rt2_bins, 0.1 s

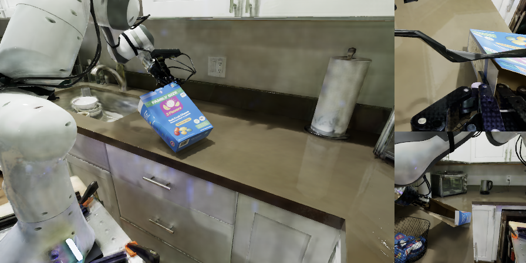R 544 190 152, 1 -82 -57, -100 -5 5, 3. Camera -25 -490 427, 63 63 -45, 71 -70 1

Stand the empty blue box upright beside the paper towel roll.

0 127 124 130 128 126 128 255
